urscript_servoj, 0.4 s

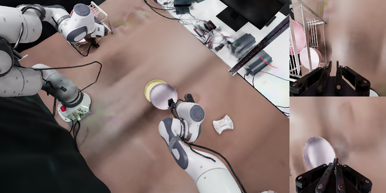R joints 50 37 4 -100 13 156 55, 422 91 84, 6 35 -94, -24 -91 -35, 4. L joints 16 -26 13 -164 31 140 1, 299 733 165, -3 25 -97, 6 -97 -25, 21. Camera 139 4 1053, 21 24 -95, 76 -64 0
servoj([0.8812, 0.6542, 0.0671, -1.7473, 0.2350, 2.7143, 0.9601]) # right
rq_move(243) # right
servoj([0.2811, -0.4552, 0.2212, -2.8632, 0.5366, 2.4452, 0.0162]) # left
rq_move(193) # left

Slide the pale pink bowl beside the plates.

servoj([0.9584, 0.8042, 0.0139, -1.5422, 0.1883, 2.6649, 1.0495]) # right
rq_move(254) # right
servoj([0.3324, -0.3885, 0.2852, -2.8055, 0.5849, 2.4993, 0.0894]) # left
rq_move(194) # left
